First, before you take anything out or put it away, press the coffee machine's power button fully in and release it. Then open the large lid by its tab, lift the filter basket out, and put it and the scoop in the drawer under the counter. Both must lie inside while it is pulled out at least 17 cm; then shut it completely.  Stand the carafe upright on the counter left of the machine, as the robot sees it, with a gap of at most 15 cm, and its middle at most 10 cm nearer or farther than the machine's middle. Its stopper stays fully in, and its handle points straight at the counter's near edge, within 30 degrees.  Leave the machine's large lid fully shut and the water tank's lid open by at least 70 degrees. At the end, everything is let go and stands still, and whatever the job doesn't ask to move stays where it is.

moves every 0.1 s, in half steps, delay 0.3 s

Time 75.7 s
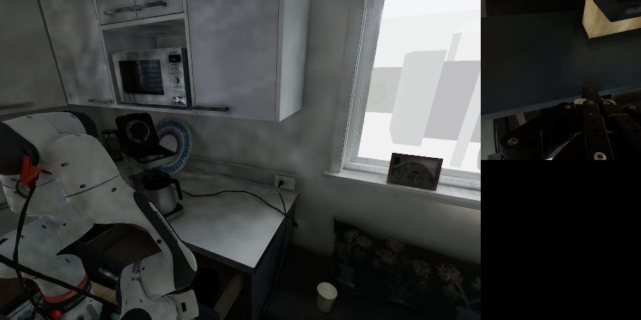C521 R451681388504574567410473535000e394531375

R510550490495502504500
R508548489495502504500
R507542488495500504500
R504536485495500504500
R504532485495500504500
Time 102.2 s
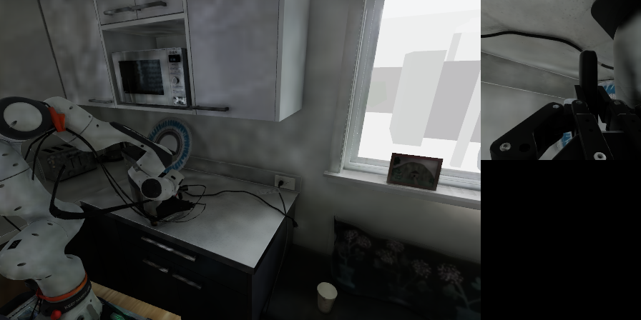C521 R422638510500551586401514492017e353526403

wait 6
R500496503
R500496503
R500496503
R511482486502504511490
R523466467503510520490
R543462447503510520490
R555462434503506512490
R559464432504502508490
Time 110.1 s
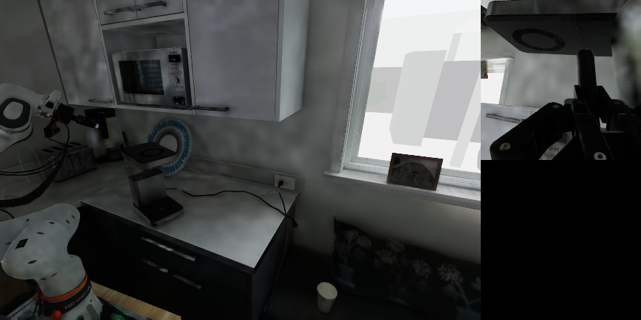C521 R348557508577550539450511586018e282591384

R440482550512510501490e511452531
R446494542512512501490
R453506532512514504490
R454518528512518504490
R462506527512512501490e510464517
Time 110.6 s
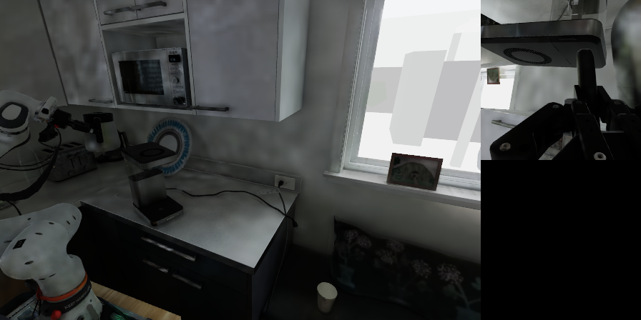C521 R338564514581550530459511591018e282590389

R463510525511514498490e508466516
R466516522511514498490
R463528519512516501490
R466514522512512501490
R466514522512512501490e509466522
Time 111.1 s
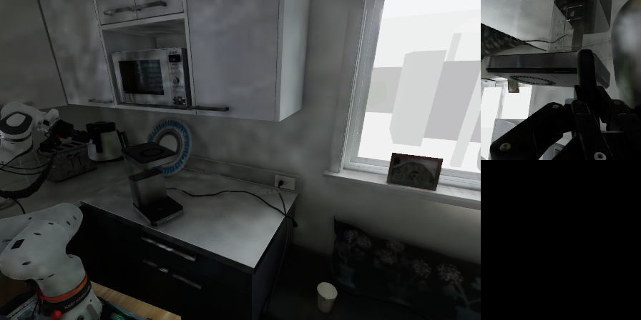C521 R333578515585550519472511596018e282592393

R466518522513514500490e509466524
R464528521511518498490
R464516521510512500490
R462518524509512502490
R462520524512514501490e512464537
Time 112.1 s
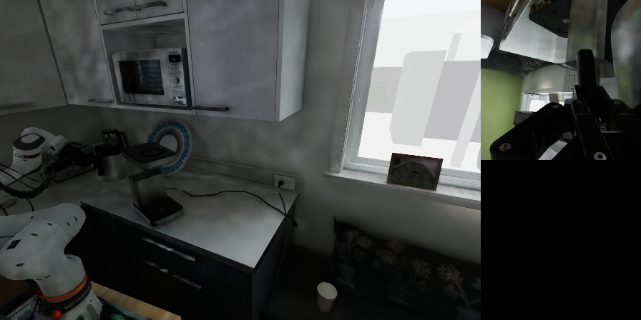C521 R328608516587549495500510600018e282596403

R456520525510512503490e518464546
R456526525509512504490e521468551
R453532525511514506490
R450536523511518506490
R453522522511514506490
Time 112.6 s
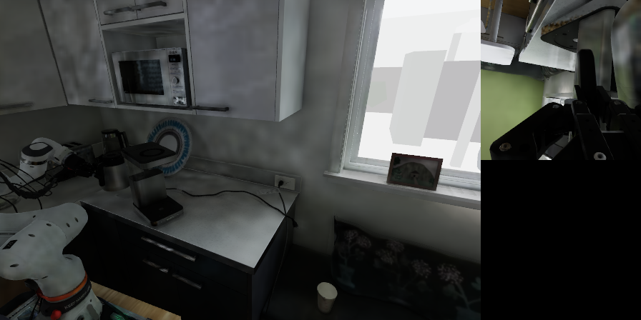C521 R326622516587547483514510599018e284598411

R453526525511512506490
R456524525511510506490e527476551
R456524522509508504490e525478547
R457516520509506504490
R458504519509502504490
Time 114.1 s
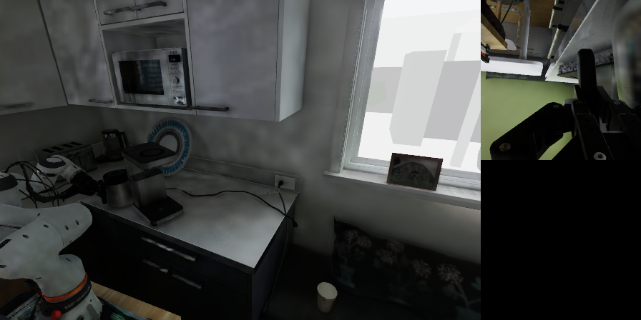C521 R322647517583545468533506594017e291602426

R468502519504492511490
R468502519504492511490
R468502519504492511490
R468502519504492511490
R471502515504494511490e505472504
R476502512503496510490e505476504
R483502510502498507490
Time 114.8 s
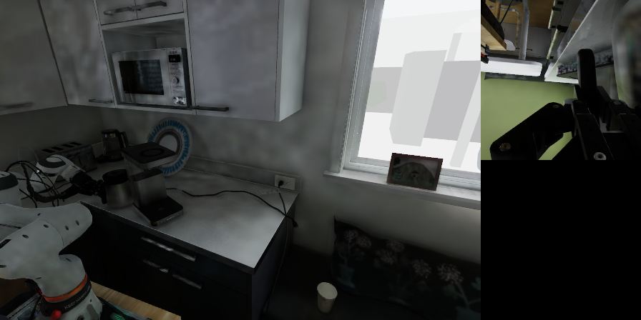C521 R321647517583546469532506594017e291601426

R491500506
hold
hold
hold
hold
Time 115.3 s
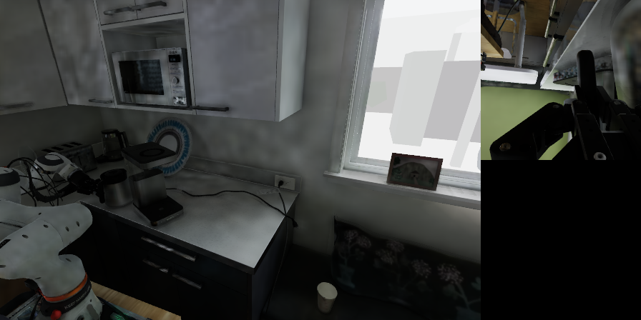C521 R317648519582550471530506595017e291597427

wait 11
R504500498494484501517
R502500497489470504517
R501500496487458508517
R496496485483452510510
R476488479484466508500
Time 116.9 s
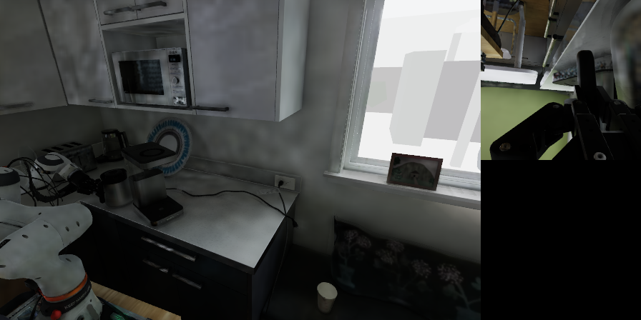C521 R317648520582550473528506596021e291597426

R457482477485480506500
R441468478489484504500
R434454480492484504500
R449422461494474501466
R463398442497464498466
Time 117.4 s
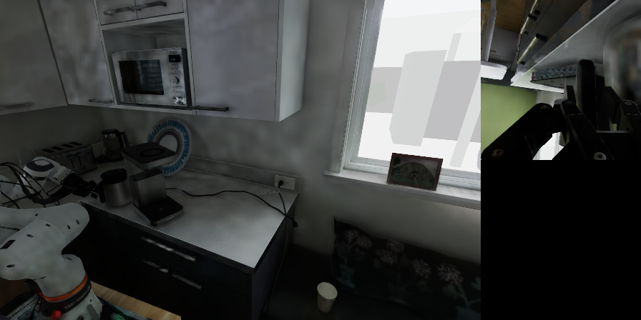C521 R313649519586550489508509599034e285596413

R516394439500456497468
R565406441500452497478
R603432450497458498486
R621452459495464496500
R625466467494468498500
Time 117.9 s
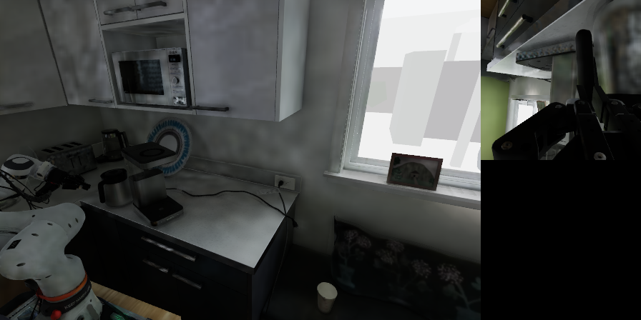C521 R305634517588546509488504599009e283593399

R592482474491478498500
R587480475491478498500e516478426
R584476478492474497500
R593468480495470496500
R575476477494478498500
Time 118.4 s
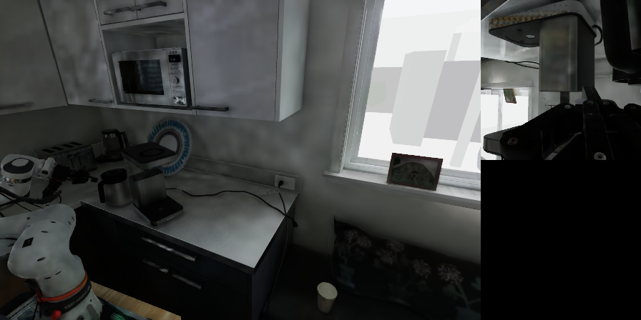C521 R321624514587541528469500595000e283589376

R578474474495478496500
R581472476495474494500
R594466478496470492500
R577476475495478494500
R587462475495474494500
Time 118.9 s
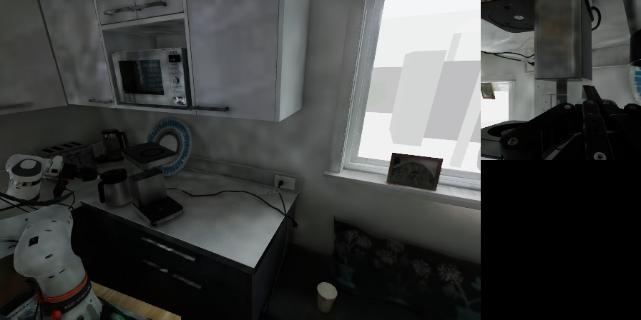C521 R333618514582539541456499590000e285588367

R596446480499466492500
R598414484499462492500e531458453
R594398481499462492500
R564430478495472494500
R537474481491482498500
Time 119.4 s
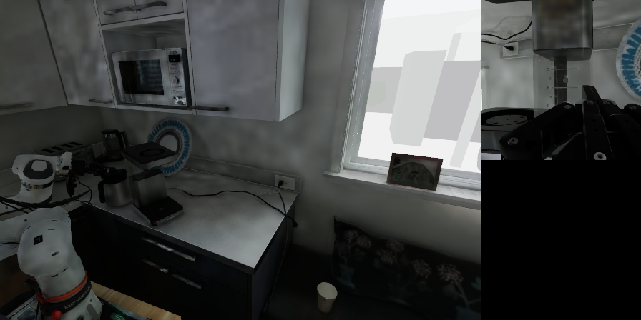C521 R347608514576532557441497581000e287586360

R518510483489490502500
R510522487489494502500
R508520489490494500500
R510520490490496500500
R510518490492496501500
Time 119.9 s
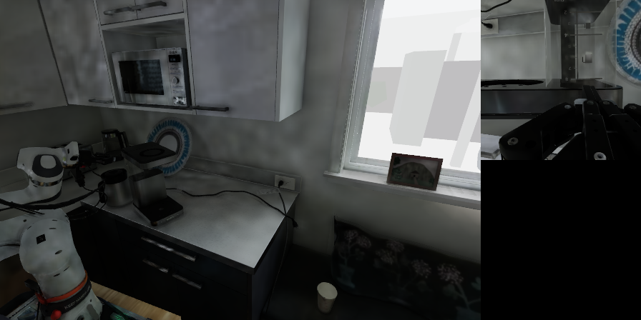C521 R356595513569528567431497573000e290582356

R506514495493498502500
R502506497
hold
hold
hold
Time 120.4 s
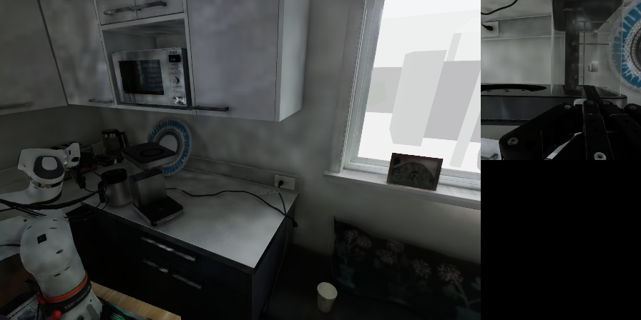C521 R357597511568530567430500571000e291580355

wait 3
R507494510
R516490519
R517486523
R519482524
R513478520
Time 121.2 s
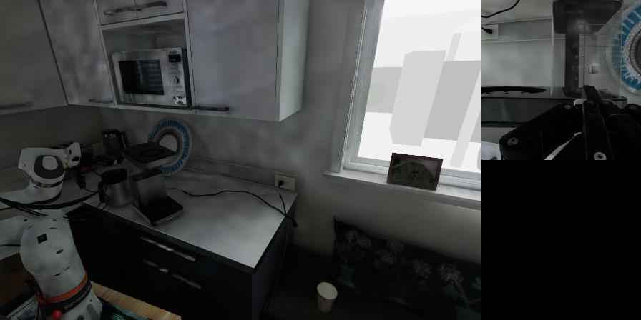C521 R357598512567531567430500571000e291579355

R506476515
R503472512
R502470511
R504468511
R506466512
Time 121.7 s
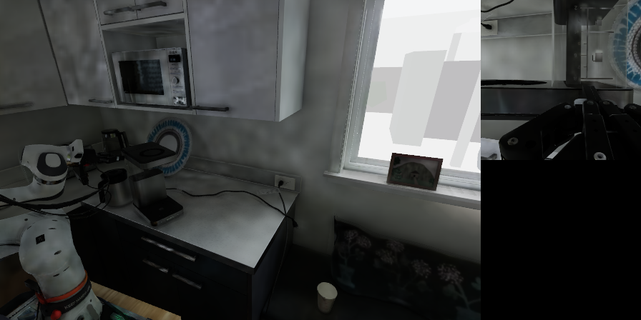C521 R359594513568530567430499571000e291578358

R513462512
R519458514
R509456522
R495456529
R487468530
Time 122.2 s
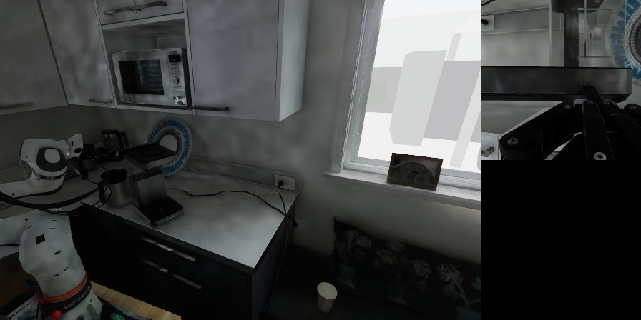C521 R360588514567530568429499570000e291576358

R484476528
R486484525
R489486522
R489488522
R490492520
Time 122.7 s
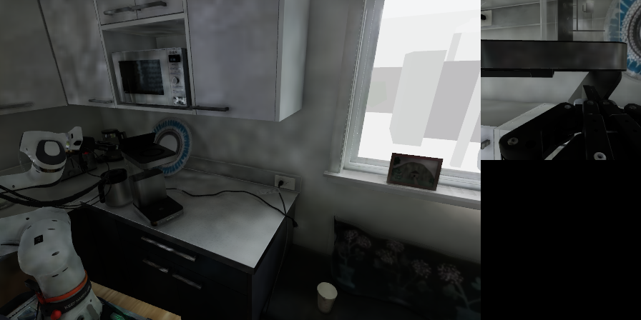C521 R359582518567530568429499570000e291573361

R494496515
R496498512
R497500510
R498502509
R498502509
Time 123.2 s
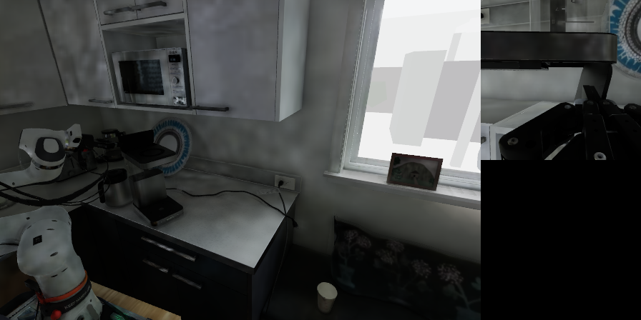C521 R357580520567530568429498570000e291573363

R498502509
R498502506
R498504503
R499504502
hold
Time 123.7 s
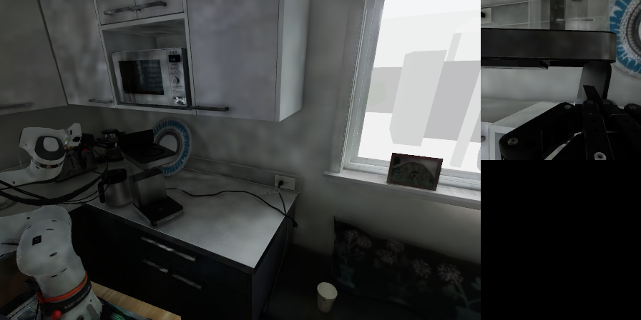C521 R357579520568531567430500571000e291572364

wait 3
R489498474
R479494454
R463474427500500500540
R452450404503500500540
R455416401504500498540
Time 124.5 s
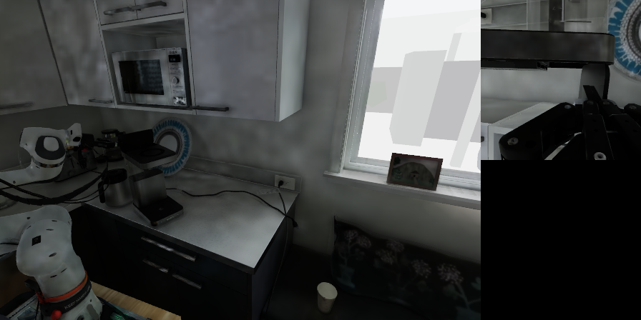C521 R357580521568531566430501571000e291572363

R461392405502500497540
R481416433504500495540
R495446461501500496540e503528472
R506476479501500496540
R510488487499502494540
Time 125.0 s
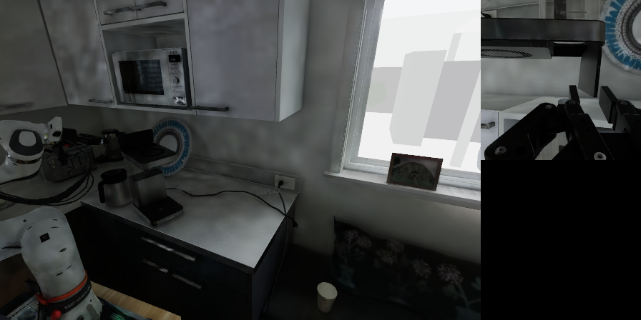C521 R347568506567532567429499571037e296575350

R510490490501502496534
R507492490500502497525
R504492491500500497517
R503494492501500498508
R502496494
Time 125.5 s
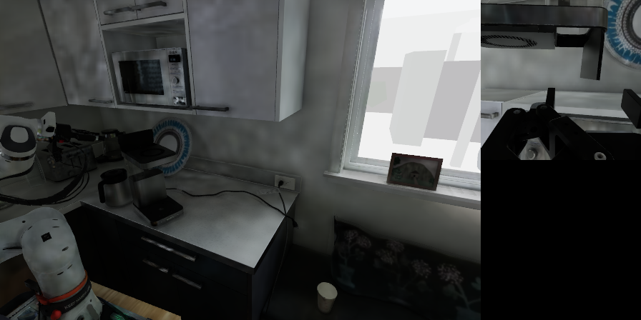C521 R347566505567532567430500571075e296577347

R502500497
R504502498
hold
hold
hold
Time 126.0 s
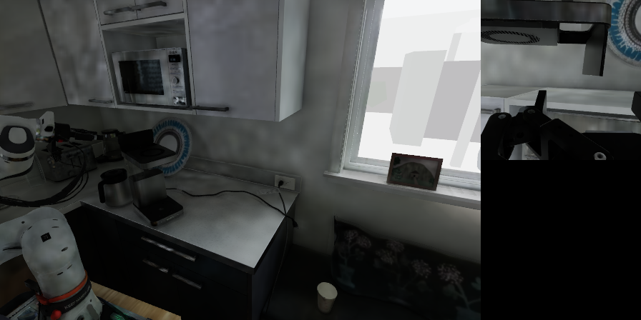C521 R347565504568530567430500571087e295579347

hold
hold
hold
hold
hold
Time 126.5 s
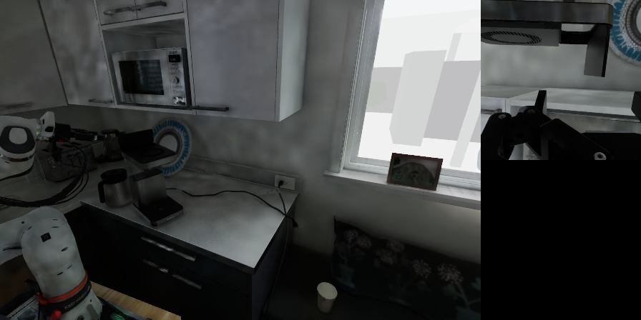C521 R348565504568530567430500572087e295579347

hold
hold
hold
hold
hold
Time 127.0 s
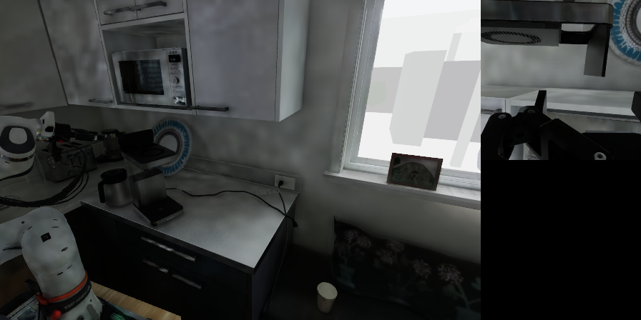C521 R348565504568530567430500572087e295579347

hold
hold
